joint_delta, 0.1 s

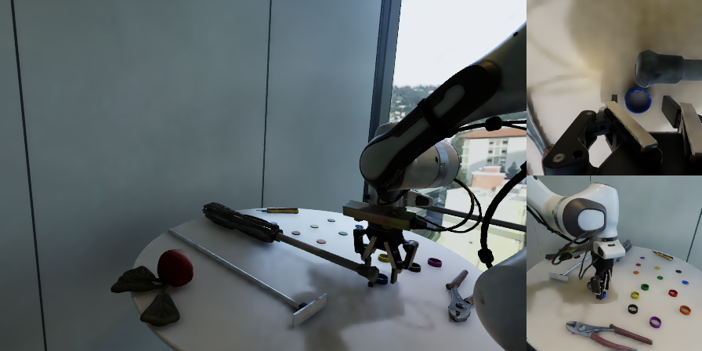R joints -22 -30 -7 -161 -6 131 61, 302 -164 17, -2 1 -100, 100 6 -2, 59. Camera 18 470 347, 74 -66 -16, -66 -75 4

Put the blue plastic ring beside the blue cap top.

R499495497489499517502517
